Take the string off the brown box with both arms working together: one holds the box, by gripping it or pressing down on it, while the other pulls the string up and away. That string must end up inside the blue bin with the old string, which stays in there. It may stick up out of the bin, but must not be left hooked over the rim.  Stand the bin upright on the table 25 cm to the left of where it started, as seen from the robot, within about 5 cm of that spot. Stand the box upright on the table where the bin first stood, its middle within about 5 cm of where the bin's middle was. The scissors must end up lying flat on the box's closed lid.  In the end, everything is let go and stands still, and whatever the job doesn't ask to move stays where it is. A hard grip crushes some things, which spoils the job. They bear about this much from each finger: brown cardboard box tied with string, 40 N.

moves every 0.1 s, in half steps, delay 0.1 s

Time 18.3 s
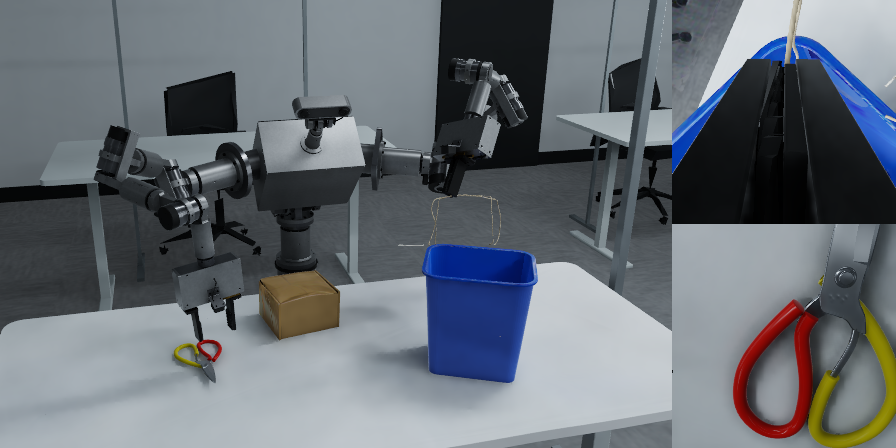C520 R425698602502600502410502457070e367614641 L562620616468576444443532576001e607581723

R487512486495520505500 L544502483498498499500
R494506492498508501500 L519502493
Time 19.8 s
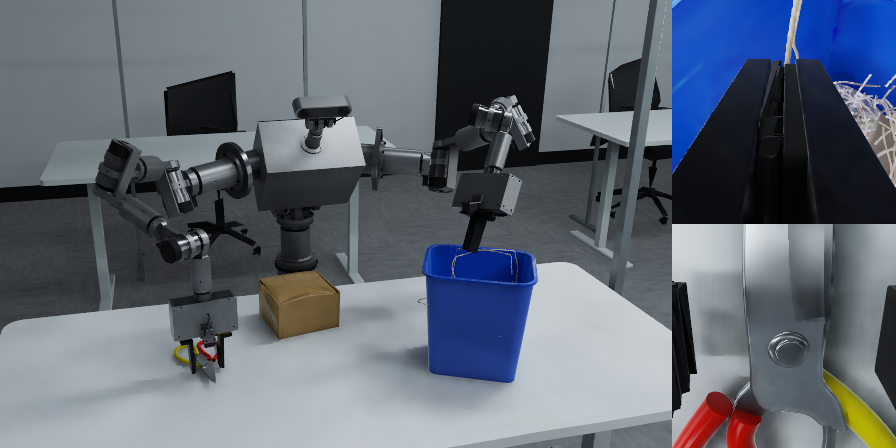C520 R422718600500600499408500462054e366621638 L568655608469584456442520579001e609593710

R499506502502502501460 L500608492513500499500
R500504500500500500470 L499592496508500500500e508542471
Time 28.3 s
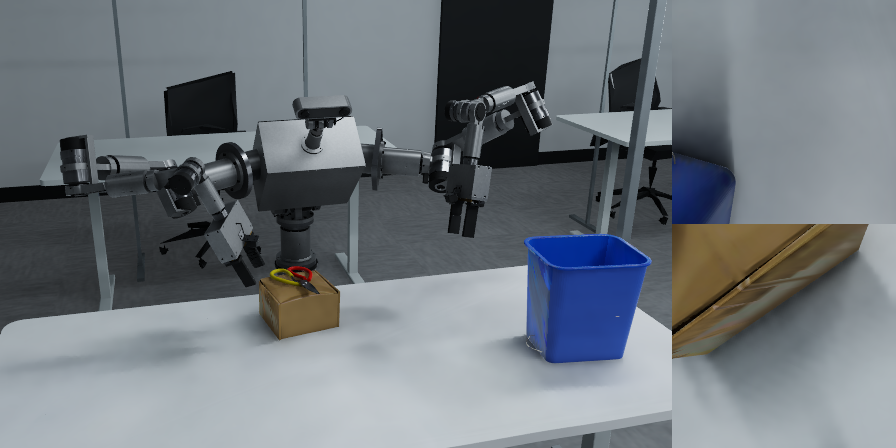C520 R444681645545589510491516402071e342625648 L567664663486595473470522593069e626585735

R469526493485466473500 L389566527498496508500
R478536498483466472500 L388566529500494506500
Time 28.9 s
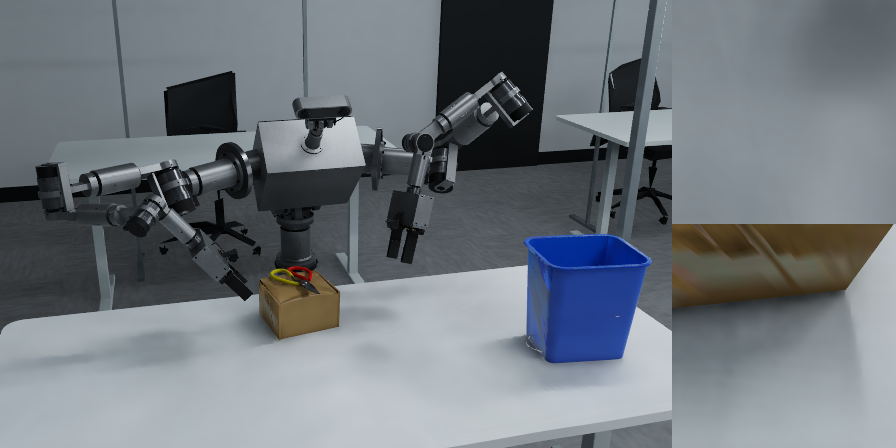C520 R441692644566574514532489406071e325641659 L530684670477593470461520590069e600578724

R502546507488482484500 L390566527500496506500
R503532505491488489500 L404558523501496504500
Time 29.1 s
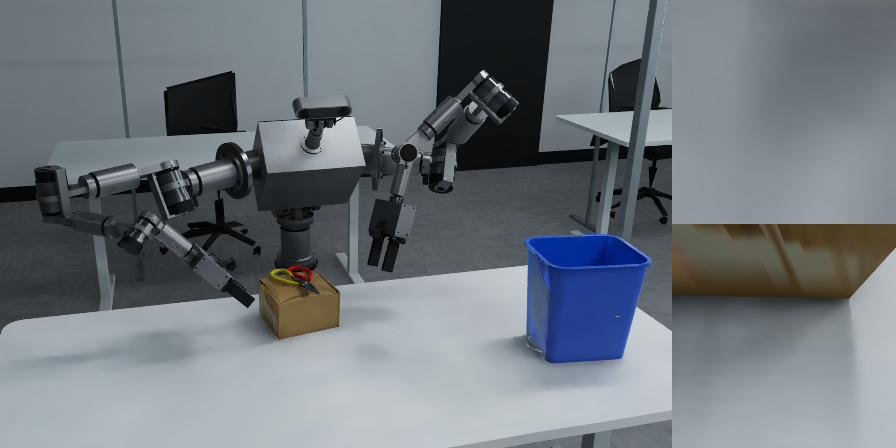C520 R441697645570570515538482409071e324643661 L518691673475592470459518589069e587576722

R501522504495494495500 L420550519499496504500
R499510502 L444534513
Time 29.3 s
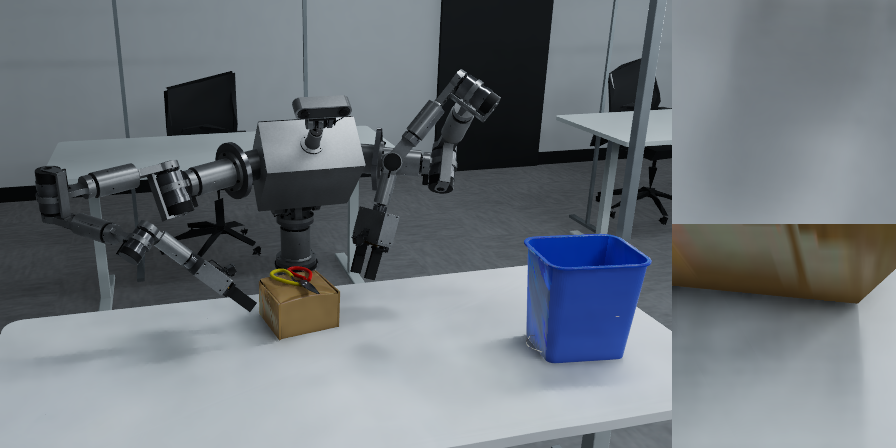C520 R441699645571569515540479411071e323643662 L509696676473592470457516589069e574576721

R498504501 L469522508500500500500e449504504
L485508502e482504499
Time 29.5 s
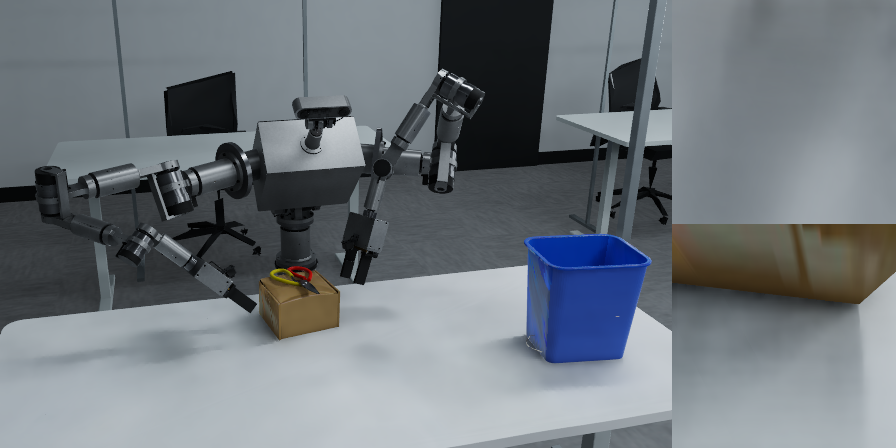C520 R441700645571569516540479411071e323643662 L505698677473591470457517589069e568576722

L496502501
hold
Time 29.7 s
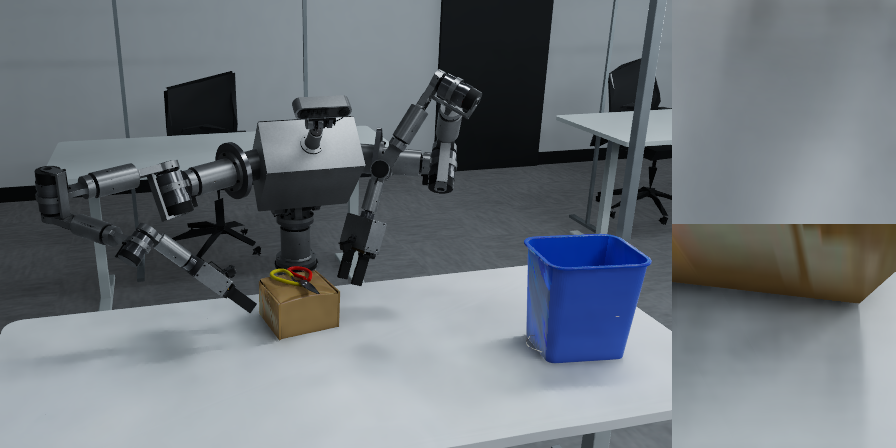C520 R441700645571569516540479411071e323643662 L505699677473591470457516589069e567576722

hold
R513504506 L487506494
R526510511 L474510489
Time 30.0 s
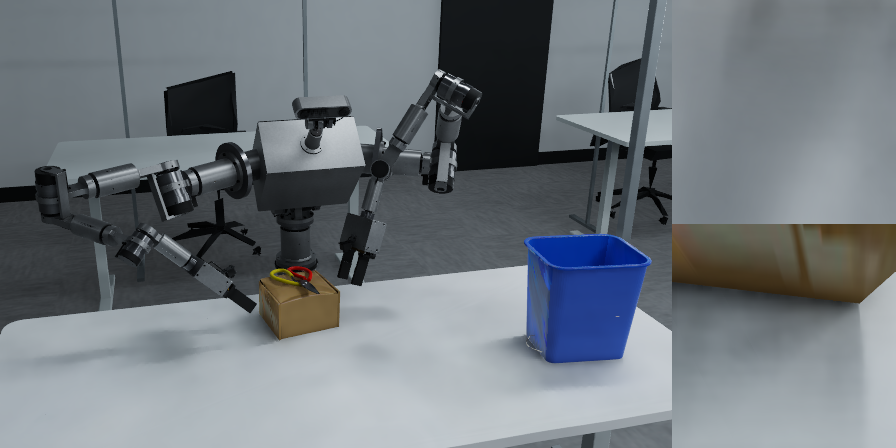C520 R442700645571568515539478411071e323643661 L504699676473591470457517589069e566577721

R540518521 L459518482
R551522527 L448522477
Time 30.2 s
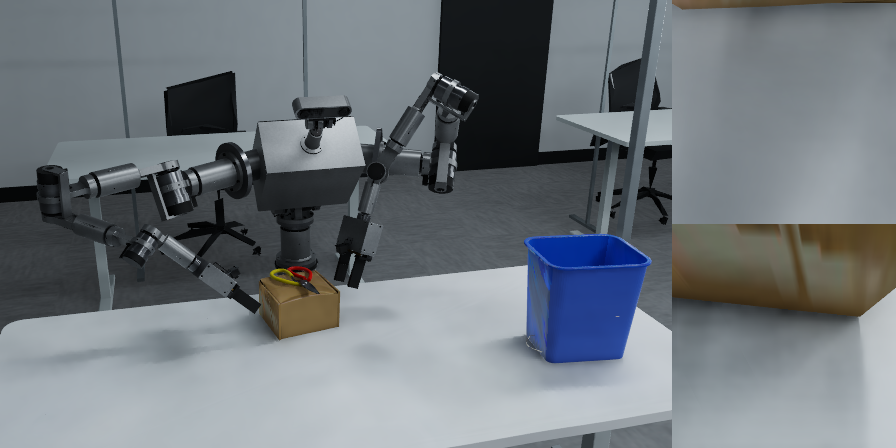C520 R446701647572568515539478411071e326641659 L500701674473591470457517589069e563579719

R537514523 L459514484
R521506514 L475506491
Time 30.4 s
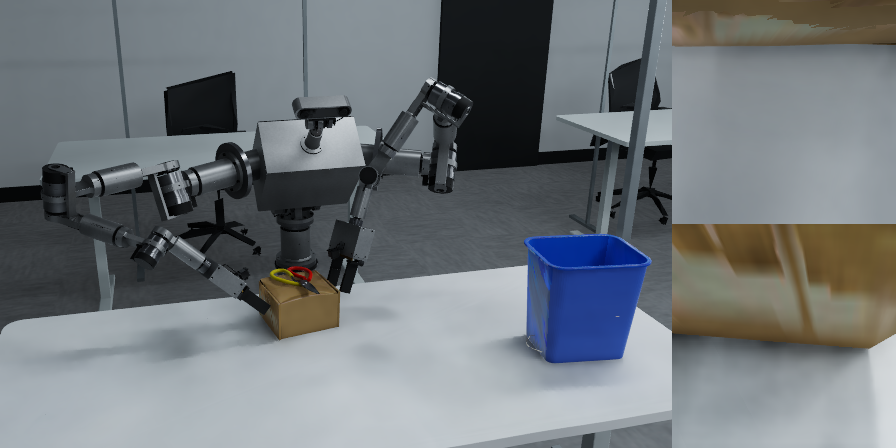C520 R451703650571568516540478411071e329640656 L495703672473592470457516589069e560581717

R513500506 L485500494
R511500505 L489500495
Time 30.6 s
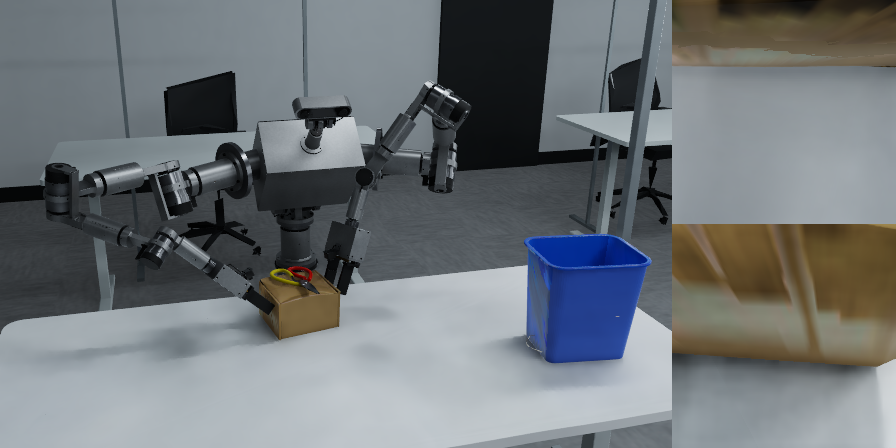C520 R452703650571568515540479411071e330639654 L494703671473591470457517589069e559583715

R509498505 L490498497
R507496504 L492496498
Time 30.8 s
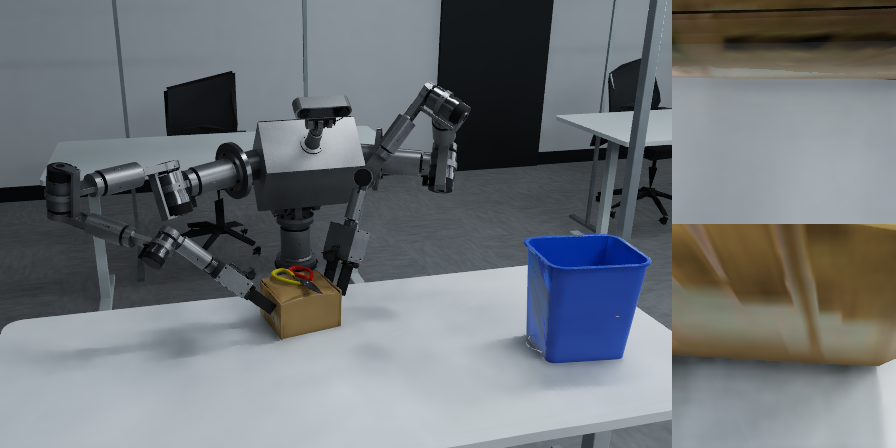C520 R453703650571569515540478411071e331638654 L494703671474592470456517588069e559583715

R505490504 L492488498
R503482503 L494482498
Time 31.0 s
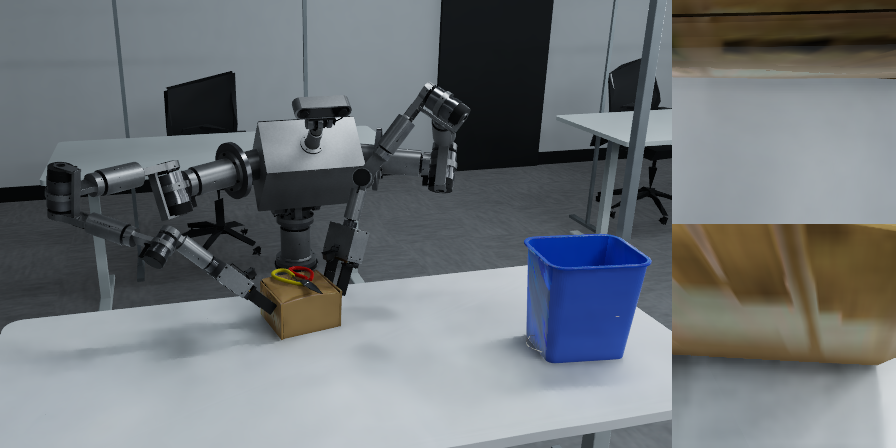C520 R453703650571569515540478411071e331638654 L494703671475592470456516588069e560583714

R511474499 L504474493
R521468493501502496500 L514466487500504500500
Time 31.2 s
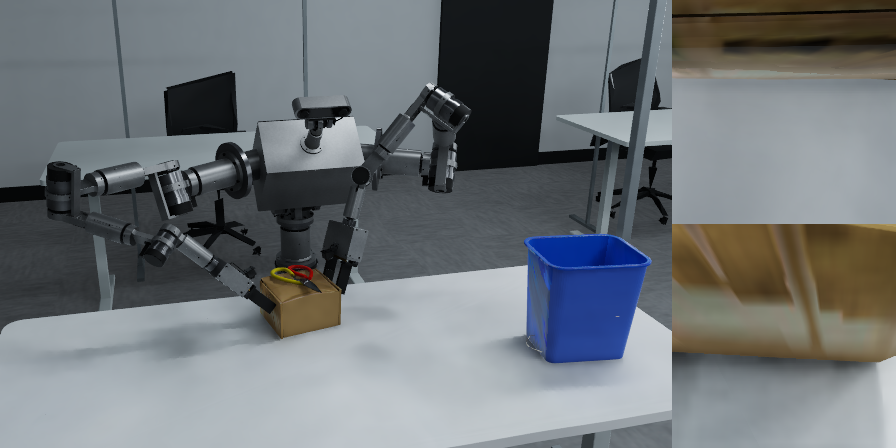C520 R453702650570569515540480410071e331638653 L494701671475592471456516588069e562583714

R538470484502502494500 L534466476501504498500
R552474477502502494500e542474470 L548470468501504498500
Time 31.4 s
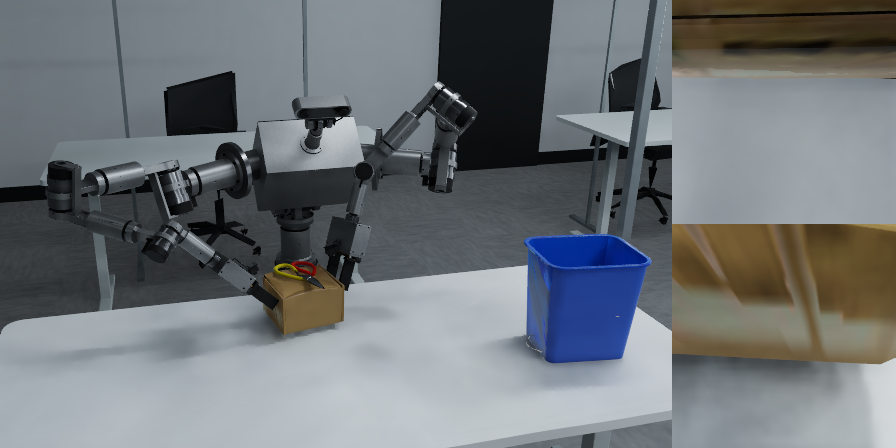C520 R457698649572568515538479410071e334636651 L498697669476593471458517589069e568583712

R575484469504504493500e561472459 L571480455501506496500
R589492463505506491500 L588488446504508495500e599534465
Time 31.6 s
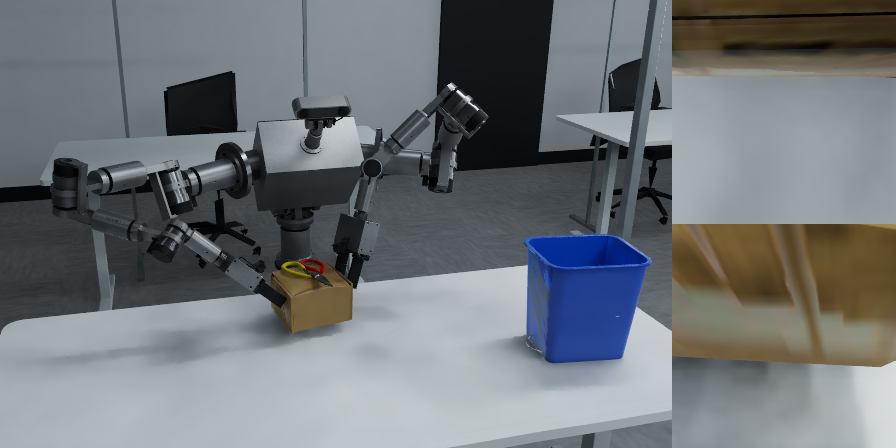C520 R464696645574566514536479409071e340634648 L506695664477593472460517590069e577585709

R602500456505506491500 L601494437504508493500e605544465
R611502452505508489500 L609496431504508493500
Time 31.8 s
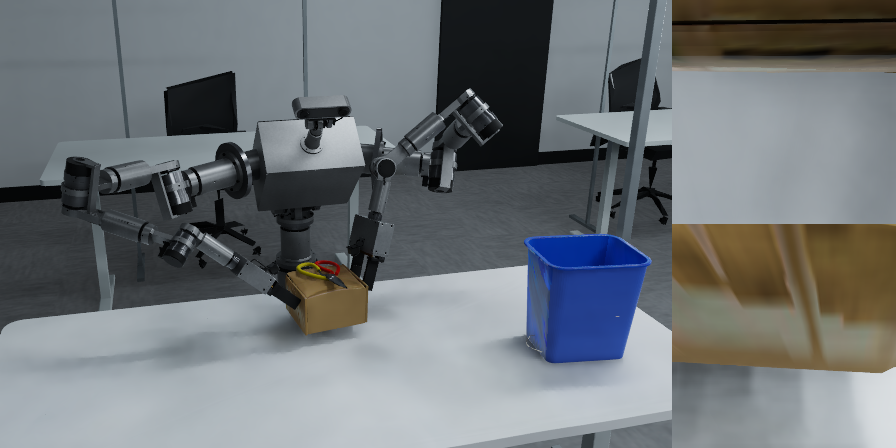C520 R474696640577563513533479408071e348633643 L517695657480595475463517591069e587589706

R617502452505508489500 L613496430504510493500
R617502454503506488500 L615496430504508493500
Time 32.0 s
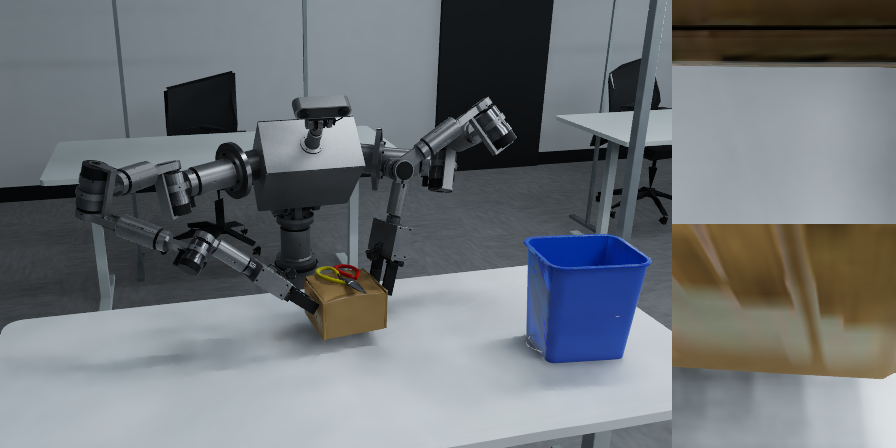C520 R486696634580559511528480406071e358635638 L529694650482596477467517593069e596593704

R617502454504506487500 L613498430503508490500
R617502452504508487500 L613498430502508492500
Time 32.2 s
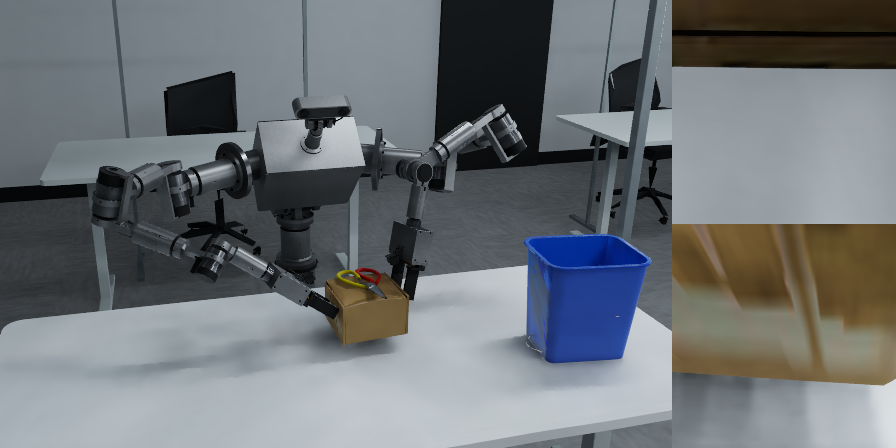C520 R499696628583555509525479405071e368638635 L542694642486597478471517594069e603597703

R617502452503508488500 L613498432502510492500
R617504454503506488500 L613498430502508492500
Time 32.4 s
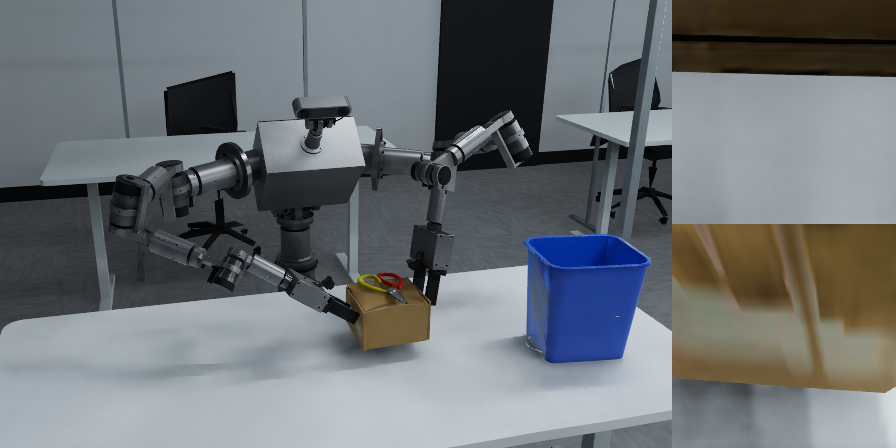C520 R511696622586551507520479404071e379643633 L555693634488597479475517595069e607601702

R619502454504506487500 L611498429502508492500
R619502454504508487500 L611498429503508490500
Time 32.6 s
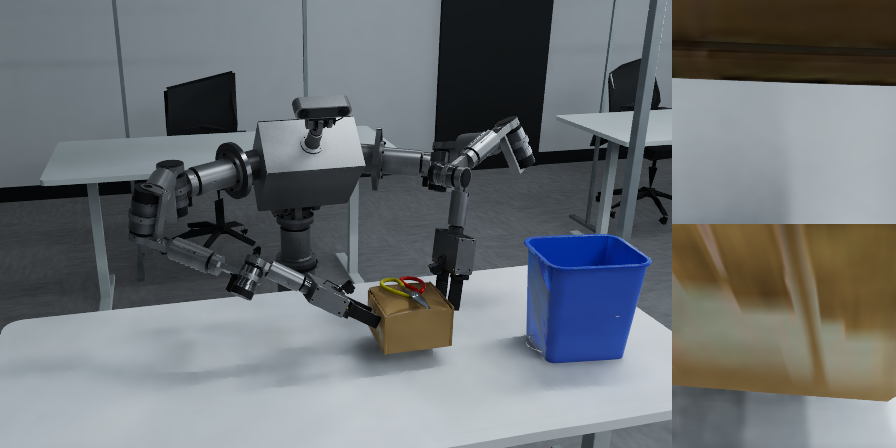C520 R523696616588547505517479404071e390648633 L568693627491598480479517596069e610605701

R611504460503508490500 L601502437502508494500
R600504463502506494500 L591506442501506498500
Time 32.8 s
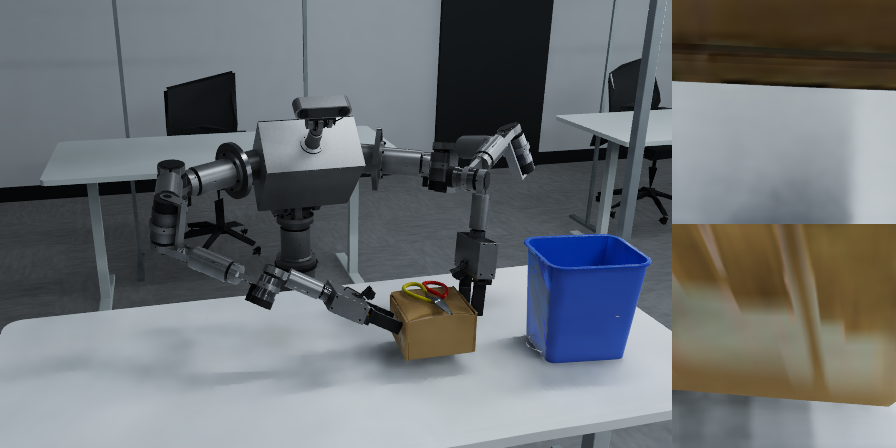C520 R535697611590543502512479403071e402653635 L579693620493598481483518597069e610608699

R582514473501506498500 L574516452500506500500
R568524480 L556526462e475522478
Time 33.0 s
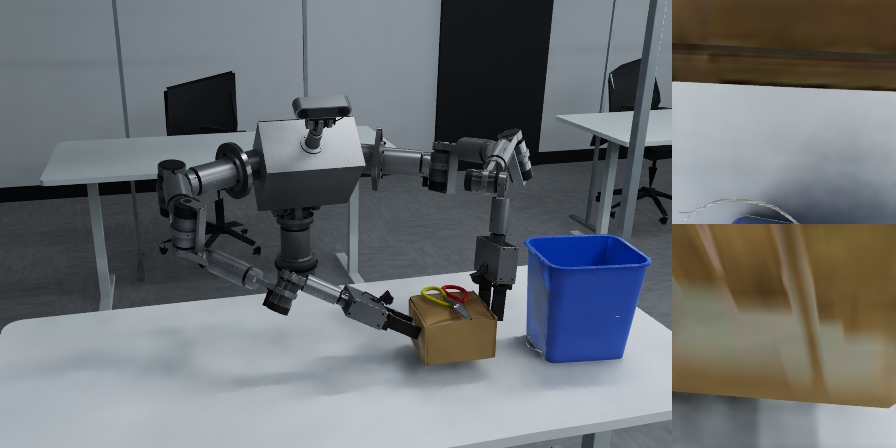C520 R544697606590543500510478403072e412655638 L589694614494598481485518597069e609611697

R545528488500504500500e567530535 L538530475502502501500e474514482
R532528499 L523528486
